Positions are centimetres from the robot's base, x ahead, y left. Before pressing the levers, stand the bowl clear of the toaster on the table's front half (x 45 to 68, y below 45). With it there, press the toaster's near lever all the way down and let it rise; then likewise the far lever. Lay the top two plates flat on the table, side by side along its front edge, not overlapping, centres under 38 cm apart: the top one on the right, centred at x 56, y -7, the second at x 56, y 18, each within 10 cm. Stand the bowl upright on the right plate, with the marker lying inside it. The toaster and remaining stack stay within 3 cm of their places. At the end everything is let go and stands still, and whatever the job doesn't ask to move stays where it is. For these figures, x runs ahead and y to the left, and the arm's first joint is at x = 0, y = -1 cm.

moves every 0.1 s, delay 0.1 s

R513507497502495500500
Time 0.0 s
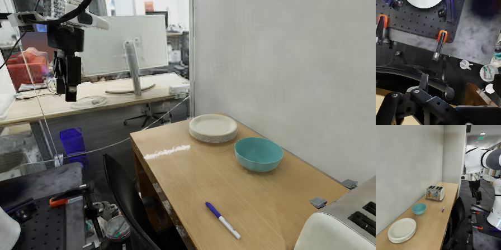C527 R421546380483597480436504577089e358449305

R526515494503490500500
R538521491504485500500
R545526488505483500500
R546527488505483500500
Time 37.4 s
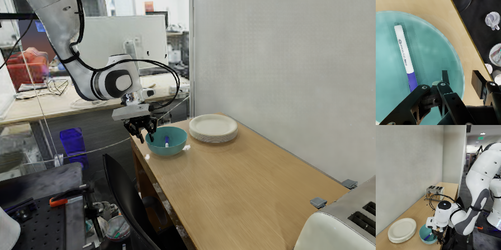C527 R455616447520598499402520506039e399468385

R497484500
R494470500
R495452497
R495440491
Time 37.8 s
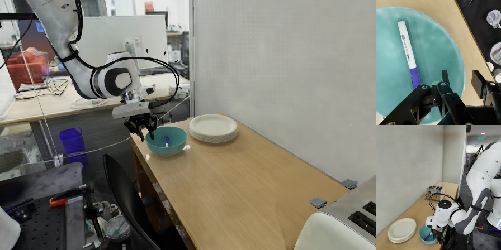C527 R456613449521598500402521506039e398466384

R506448478497502499500
R517460467497503498500
R525475459497503496500
R519487465497503497500
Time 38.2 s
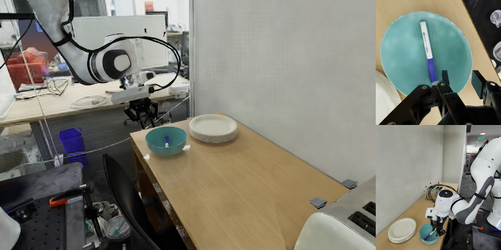C527 R460599446524597500403524506039e396458376

R520492468497503497500
R522492471498503496500
R528490469499503495500
R522491476500502496500
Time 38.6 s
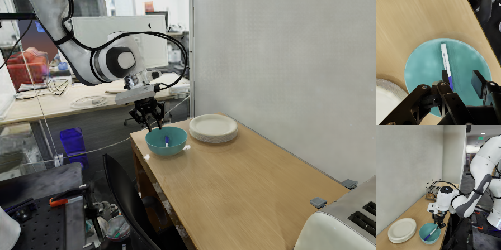C527 R468597436528596496404528507039e397456372

R523491475500502496500
R524491474500502496500
R529490471500502495500
R522491477500502496500
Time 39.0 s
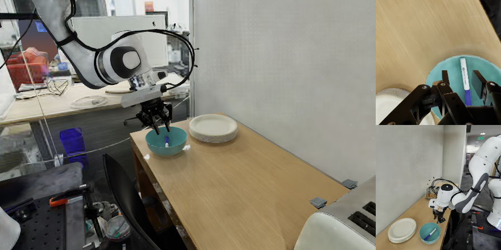C527 R477595428532595495406532509039e398455371

R523491477500502496500
R524491476500502495500
R529491472500503494500
R523493478501502496500
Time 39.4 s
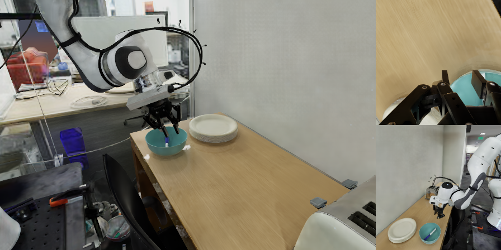C527 R485593420537593493408537510039e400454369

R524493477501502496500
R527493476500502495500
R533493472500502494500
R527495478500502495500
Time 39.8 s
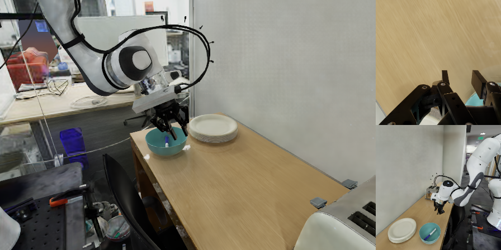C527 R493591412541591492410541511039e401454368

R528496477500502495500
R531497476499502494500
R537496472499502493500
R531498477499502494500
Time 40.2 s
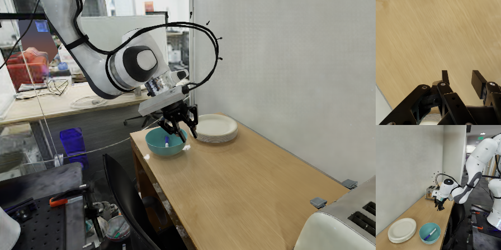C527 R501589405544589491412545513039e402454368

R533498476499502494500
R535498475499502494500
R539497472498502493500
R533498478498501495500
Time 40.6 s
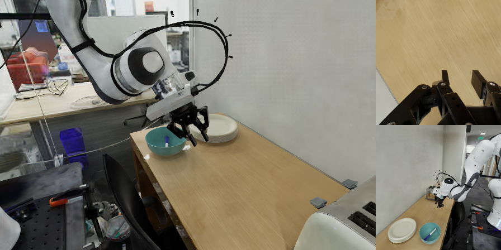C527 R509587397549587490414550515039e404455369

R535497477498501494500
R538496477498501494500
R544494473498501493500
R538496479497500494500
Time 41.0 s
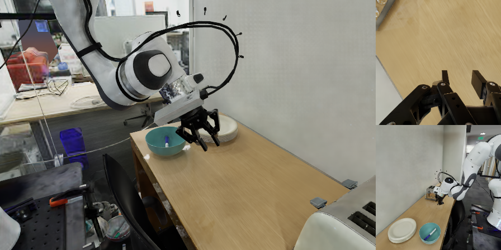C527 R517586389552585488417553517039e407456370

R539496478497499494500
R541496477497499493500
R545495473496499493500
R538496478496499494500
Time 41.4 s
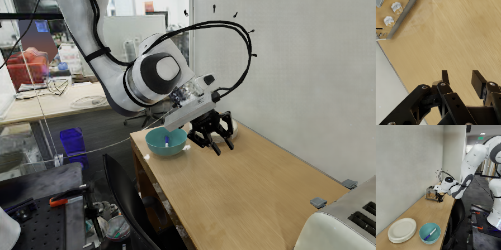C527 R525585382556582487420557519039e410459372

R539496477496499494500
R541496477496499494500
R545495473496499493500
R538497478496499494500
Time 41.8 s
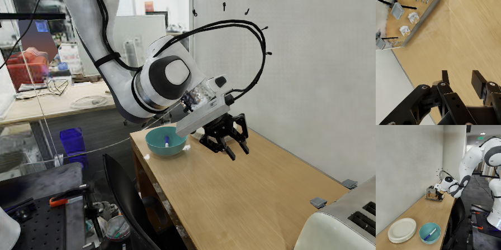C527 R534583374560579485424562520039e414462374

R539497476496499494500
R540497476496499494500
R544497473496499494500
R538498478496499495500
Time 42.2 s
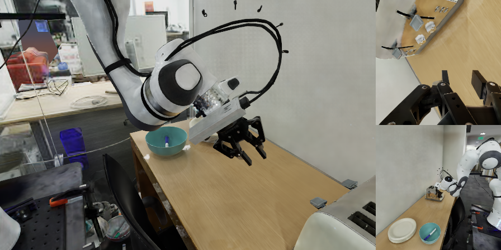C527 R543581366564575483428566520039e419465375

R539498477497499495500
R540499477497499495500
R543499474497499494500
R537501480497499495500
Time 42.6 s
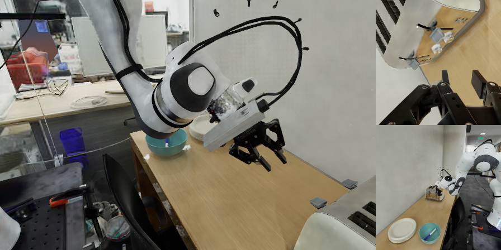C527 R552579358567571481432570521039e425469375

R535503482497499496500
R532504485497499496500
R531504487497499497500
R528505489498499497500
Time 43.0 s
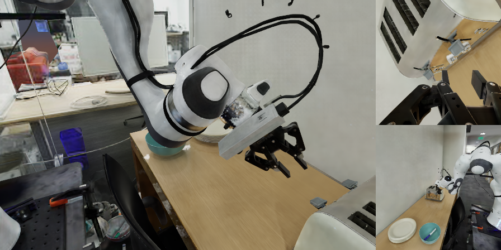C527 R560578351570568479435573520039e430473375

R525505491499499497500
R522506494
R519507495
R518507496
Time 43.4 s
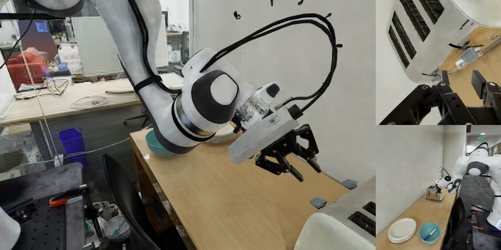C527 R565577347572566478437575519039e433476375

R517506497499499499500
R516506497
R516506497499499499500
R514507498
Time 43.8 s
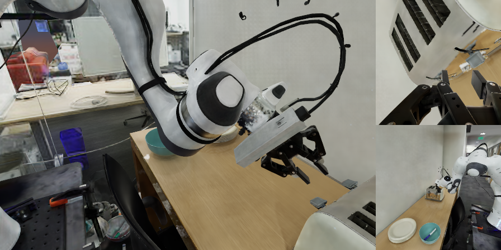C527 R567577345572565477438576519039e435477374

R512507500
R510507501
R509507502
R509507502
